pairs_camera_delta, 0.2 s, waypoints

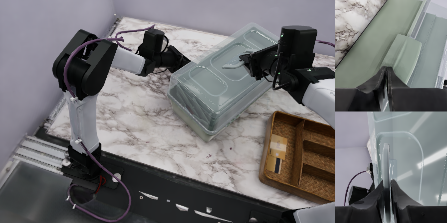R 241 -166 667, -7 -47 88, 37 80 47, 7. L 97 -177 821, 84 -12 53, 30 -72 -63, 0. Camera 714, -1 -52 -85

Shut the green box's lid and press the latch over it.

R: position x=+1 y=+11 z=+11 rotation rx=-2.1 ry=+0.9 rz=-1.1 grip=-7 | L: position x=+6 y=-8 z=-22 rotation rx=+2.5 ry=+1.9 rz=-0.5
